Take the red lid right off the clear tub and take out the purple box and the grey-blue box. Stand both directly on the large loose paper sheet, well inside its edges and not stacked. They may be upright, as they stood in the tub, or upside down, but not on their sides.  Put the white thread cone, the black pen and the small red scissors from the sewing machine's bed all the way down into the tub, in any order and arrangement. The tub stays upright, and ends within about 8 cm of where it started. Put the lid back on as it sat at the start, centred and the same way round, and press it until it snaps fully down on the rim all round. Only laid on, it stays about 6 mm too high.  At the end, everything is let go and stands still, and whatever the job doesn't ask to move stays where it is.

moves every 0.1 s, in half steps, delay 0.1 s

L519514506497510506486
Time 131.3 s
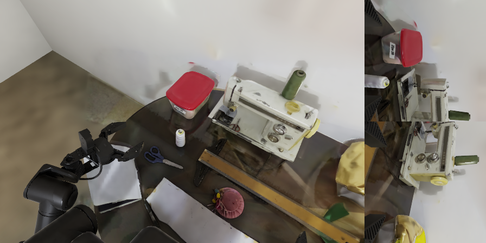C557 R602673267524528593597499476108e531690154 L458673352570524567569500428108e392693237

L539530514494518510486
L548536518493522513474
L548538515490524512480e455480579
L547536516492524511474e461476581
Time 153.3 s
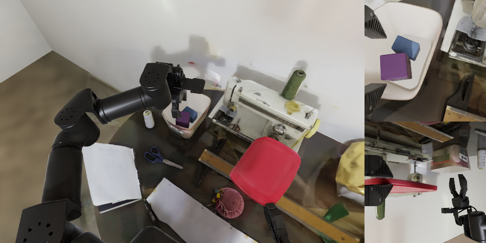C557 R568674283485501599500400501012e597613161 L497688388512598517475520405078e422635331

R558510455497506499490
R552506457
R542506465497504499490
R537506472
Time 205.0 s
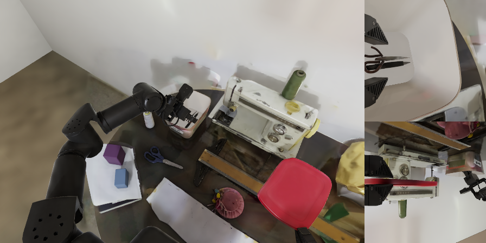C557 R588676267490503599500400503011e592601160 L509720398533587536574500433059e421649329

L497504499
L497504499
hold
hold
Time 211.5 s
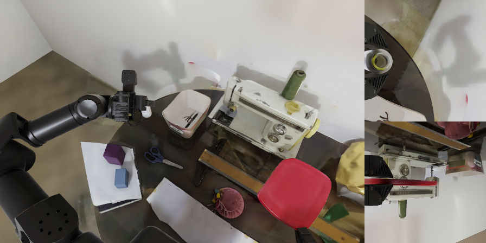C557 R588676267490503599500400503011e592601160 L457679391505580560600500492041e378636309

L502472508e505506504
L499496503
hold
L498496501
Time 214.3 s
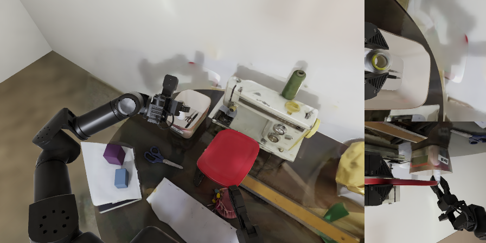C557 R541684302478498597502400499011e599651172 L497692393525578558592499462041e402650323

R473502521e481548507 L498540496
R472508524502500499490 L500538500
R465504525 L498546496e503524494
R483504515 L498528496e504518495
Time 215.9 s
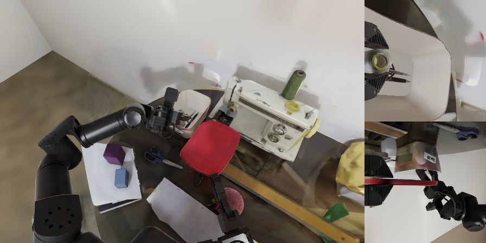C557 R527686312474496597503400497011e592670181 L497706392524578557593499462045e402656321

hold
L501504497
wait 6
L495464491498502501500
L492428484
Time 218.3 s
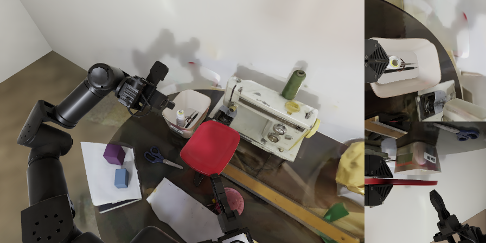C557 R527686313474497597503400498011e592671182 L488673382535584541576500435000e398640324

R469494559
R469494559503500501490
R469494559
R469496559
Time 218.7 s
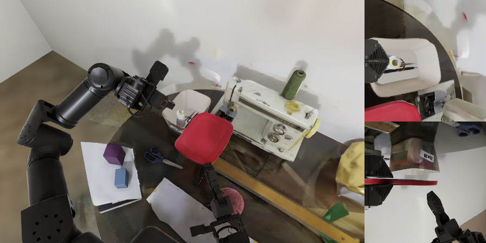C557 R521686324475497597503400497011e587679191 L488673382535584541576500435000e398640324

R469496559
R471496558
R470496556503500501490
R469496557e460526550
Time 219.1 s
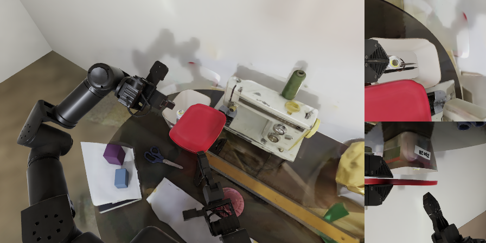C557 R515686336475496597503400497011e581685202 L488673382535584541576500435000e398640324

R469498559e459524551
R475498560
R479500560
R479504560
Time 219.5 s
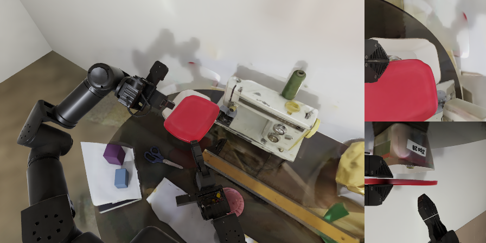C557 R509686348475495597504400496011e573689212 L488673382535584541576500435000e398640324

R484508556
R491508548
R495508539
R498504521
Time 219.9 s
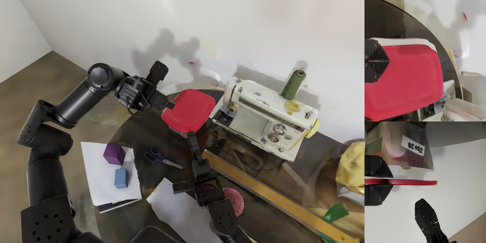C557 R506688358475495597503400496011e568689221 L488673382535584541576500435000e398640324

R498502517
R497504520
R497502520
R497502515
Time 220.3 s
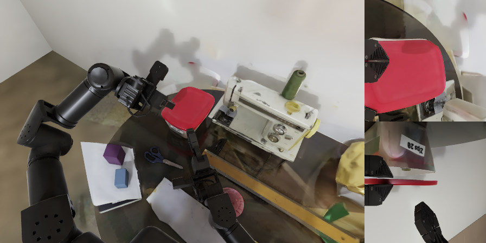C557 R506689362475495597503400496011e566689225 L488673382535584541576500435000e398640324

R497502513
R499502512
R499502512
R497502513
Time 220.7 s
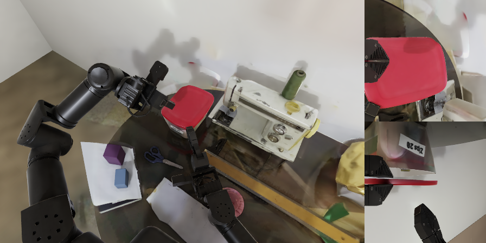C557 R506690365475495597503400496011e565689227 L488673382535584541576500435000e398640324

R498500510
hold
hold
hold
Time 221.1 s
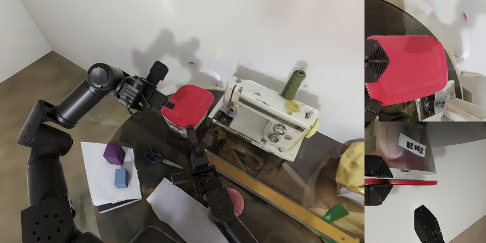C557 R505690366475495597503400496011e565688229 L488673382535584541576500435000e398640324

hold
Re516484514
Re533464530
Re540452538
Re537446542
R502504499e537440546
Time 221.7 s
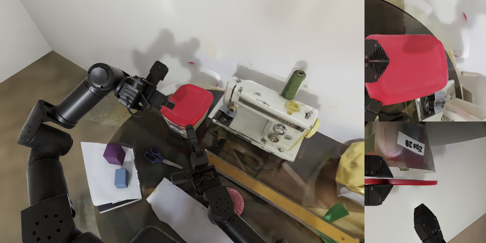C557 R505689366474495596505400496011e569683233 L488673382535584541576500435000e398640324

R508508498e535436545
R511510499
R513512500
R515512499
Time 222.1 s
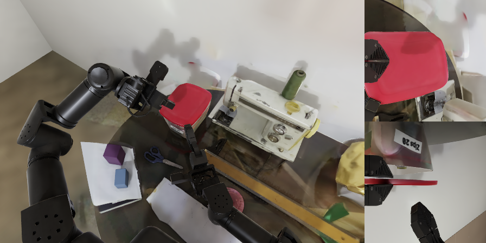C557 R504689366473494596504400495011e573676238 L488673382535584541576500435000e398640324

R511508499
R506504499
hold
hold
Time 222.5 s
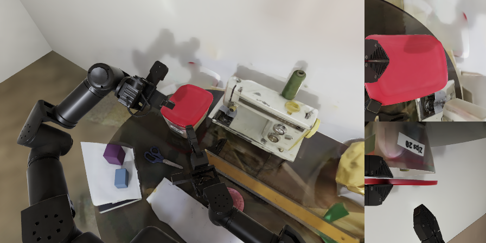C557 R505690366474495597504400496011e574674239 L488673382535584541576500435000e398640324

hold
hold
hold
hold
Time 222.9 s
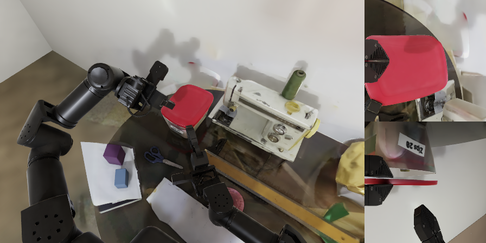C557 R505690366475495597504400496011e575674239 L488673382535584541576500435000e399640324

R499504503502502499490 L519516515
R497508504 L538532530498500501500
R495518503 L546542533
R497522499 L544542533496500502500
R499522498 L546542533
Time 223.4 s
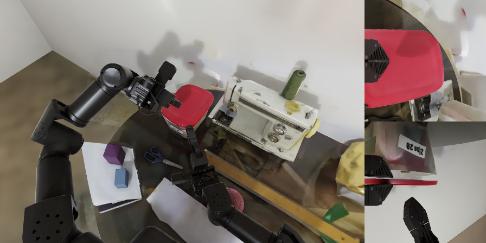C557 R505691367475494597503400495011e573674240 L495679388534585540576500435000e407642327

R497518499 L547540534496500502500
R498510501 L525522518e527486509
R497508499 L522518516e519482506
R497506499 L523522527
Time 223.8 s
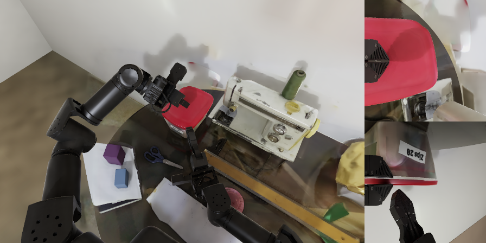C557 R505694367475494597503400495011e573675239 L503686393534586538576499435000e416643329

R497508499 L529526521499500503500
R498506501 L515512512
R498506501 L505508504
R497504499 L498510501
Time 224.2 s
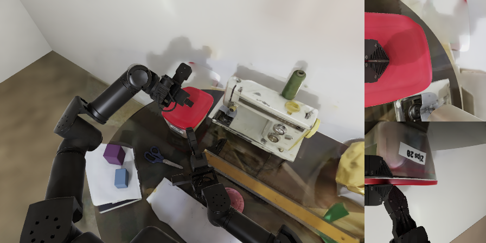C557 R505694367475494597503400495011e573675239 L507690396533586538576499435000e421642330

R497506499 L497512499499500503500e494488501
R497506499 L495512498e494486501
R497506499 L491516496
R497506499 L491518496498502505500
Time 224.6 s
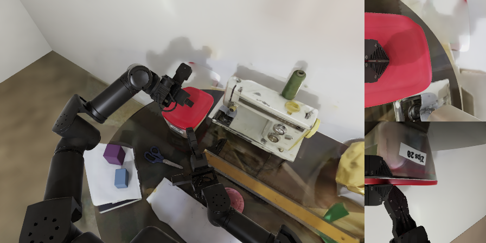C557 R505695367476494597503400495011e572675239 L507690397533586538576499435000e420641330

R497506499 L490522494498502505500
R497508499 L487524493497502506500
R499508498 L487528493497502506500
R500508500 L486532491497502508500
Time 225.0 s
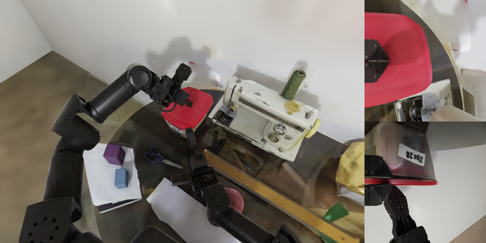C557 R505695366475494597503400495011e572676239 L506691396533587537576500434000e420640330

R503506501 L489528492497500508500
R503506501 L486532491497500508500e496492500
R503504501 L486534489497502508500e493492499
L486532489497502508500
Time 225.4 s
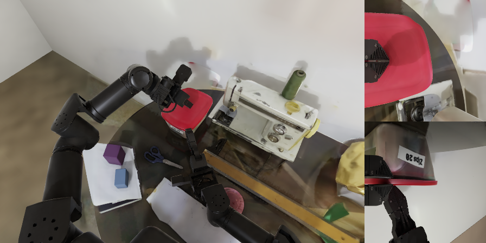C557 R505696366475494597503400495011e572676239 L506692396532587537576500435000e419640330

L486532489496502509500
L486532489495502507500
L486532489497502506500
L486532489497502506500
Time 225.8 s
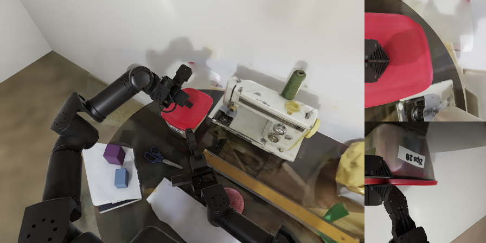C557 R505697366475494597503400495011e572676239 L506692396532587537575501434000e419639330

L486532489497502508500
L486532489497502508500
L486532489497502506500
L486532489495500507500
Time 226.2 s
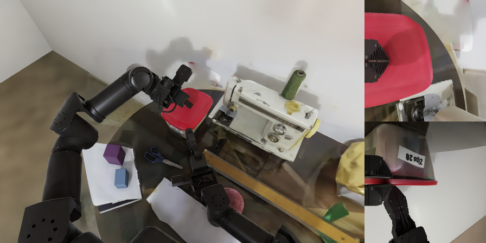C557 R505696366475494597503400495011e572676239 L506692396532587538575501434000e419639330

L486532489495500507500
L486532491497502508500
L486530491497502508500
L486530489497502508500
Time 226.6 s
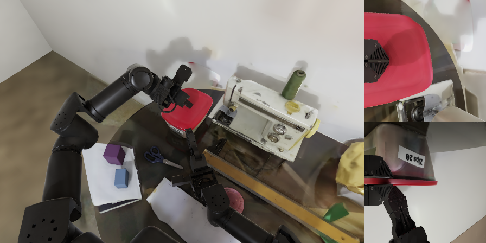C557 R505697366475494597503400495011e572676239 L506692396532587537576501434000e419639330

L490506494497500504500
L496482497498500501500
R501498502 L491464496500500500514
R500498504 L489446497503498496506
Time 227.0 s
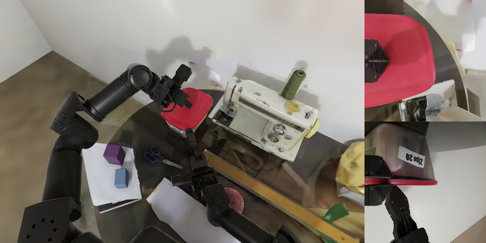C557 R505696367475494597503400495011e572676240 L505690395531588536575500434001e418638330

R500498513 L474444489504498495514
R499496521497502499490 L463450481503500496511
R499496528495502498490 L454456472502500499523
R497498533495502498490 L449460470502500499518
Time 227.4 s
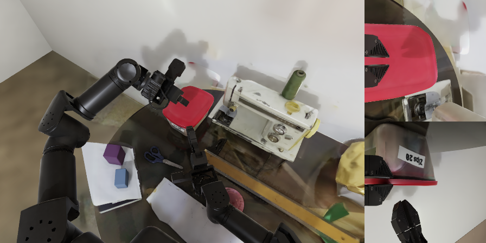C557 R506696370477496597503400496011e571675241 L499680391533587537576499435016e412635329

R498498526 L464472478502502499512
R495500525495502498490 L465474480503500501520
R496500527495502498490 L464472474503500501517
R498500526496502500490 L462474479502500499512
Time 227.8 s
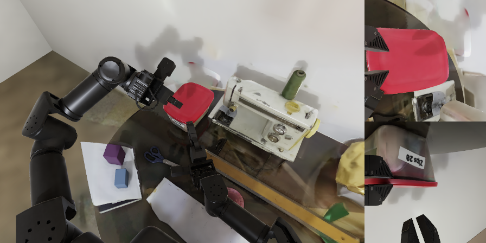C557 R506696376479500598501400500011e568674245 L491675386533587538576499435037e403634326

R498500514 L480484488500500500505
R496502509 L482486491501500502516e479484490
R495502507 L480488488500500500515e477484490
R495502507497500499490 L479486490502500499512
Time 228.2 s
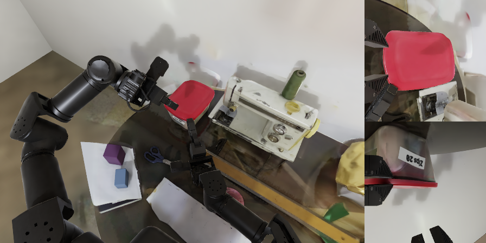C557 R506696379480501598501400501011e566673247 L486671383533587537576499435052e398632324

R497502506 L486490491502500499505
R496502505 L489492492
R497504504 L488492495
R495504503 L491490496
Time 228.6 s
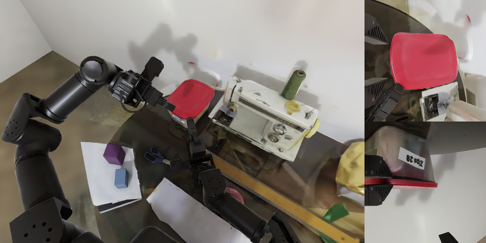C557 R506696381480502598501400502011e565673248 L483670381533587538576499435060e395631322

R495504503 L491490496
R495504503 L490490494
R496504502 L491492496
R497504499498498501525 L497496499
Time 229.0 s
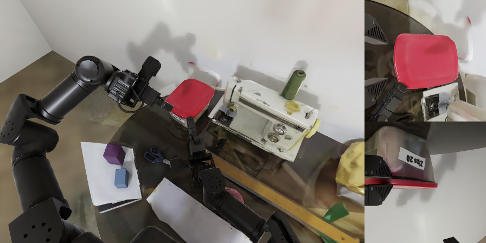C557 R506696382480502598501400502011e565672249 L481668380533586538576499435060e393630321

R497502499497498499525
R497500499499500498521
R495496498502500499509
R492500497
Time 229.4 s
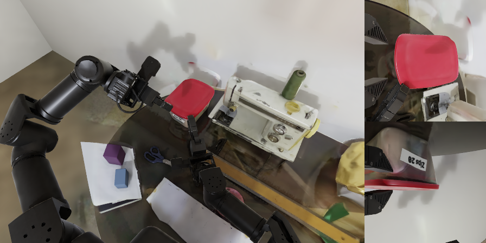C557 R507697382481503598500400503033e565672249 L481668380533586538576499435060e393630321

R494502497
hold
hold
hold
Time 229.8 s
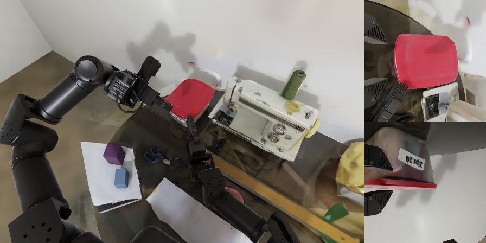C557 R506697381480502598501400503034e565672248 L481668380533586538576499435060e393630321

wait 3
R505496475
R510494450
R514484443
R513470446
R511444452
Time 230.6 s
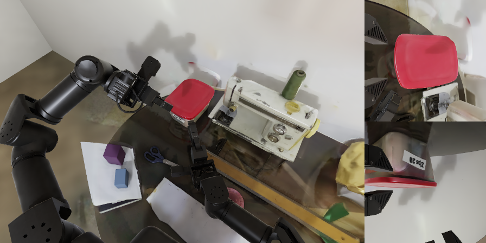C557 R508694372480503598500400503034e571673243 L481668380533586538576499435060e393630321

R511430456
R506450477
R502480495
R503498501
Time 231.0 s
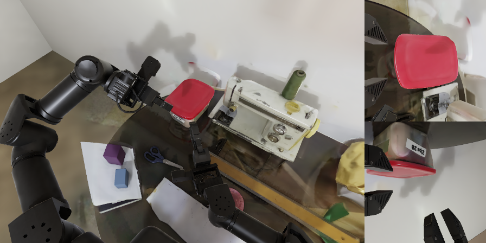C557 R509684366480503598501400503034e578670240 L481668380533586538576499435060e393630321

hold
hold
hold
hold
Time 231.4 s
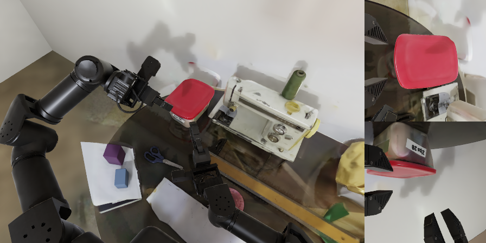C557 R509684366480503598501400503034e578670240 L481668380533586538576499435060e393630321

hold
hold
hold
hold
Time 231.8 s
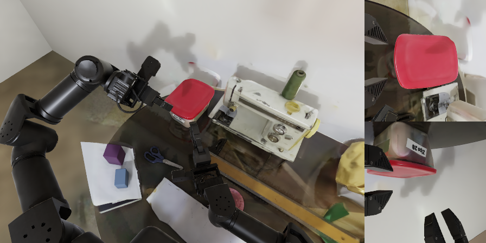C557 R509684366480502598500400503034e578670240 L481668380533586538576499435060e393630321

hold
hold
hold
hold
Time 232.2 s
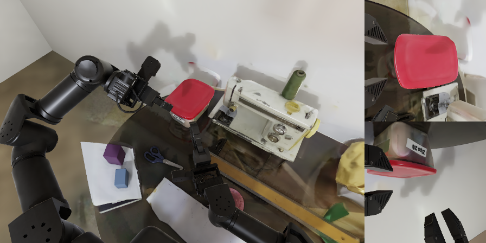C557 R509684366480502598500400503034e578670240 L481668380533586538576499435060e393630321

done
